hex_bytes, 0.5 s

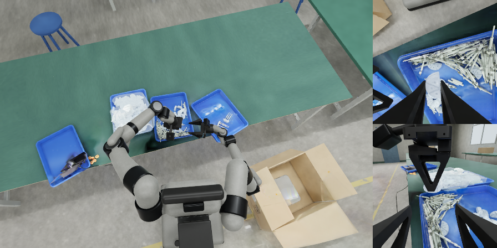R 10 1164 467, -100 -1 3, 3 -1 100, 59. L -75 1160 466, 13 99 -3, -98 14 13, 20. Camera 1284, -1 92 39, 100 1 0

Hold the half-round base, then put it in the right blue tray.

7D78338E880F8067FC5807FE7FE800800800800FFF
